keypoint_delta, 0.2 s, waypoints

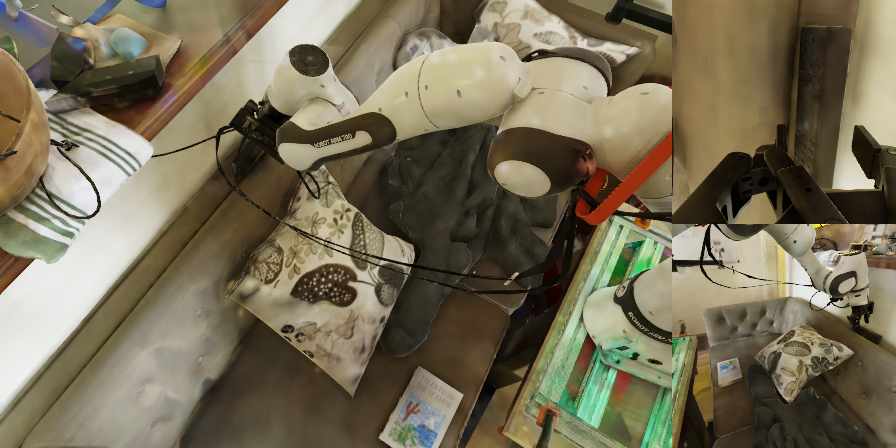R -174 868 663, -38 90 20, -79 -43 43, 52. Camera 1188, 0 89 45, 100 0 0

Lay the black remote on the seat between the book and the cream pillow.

R480525512501503499494497502
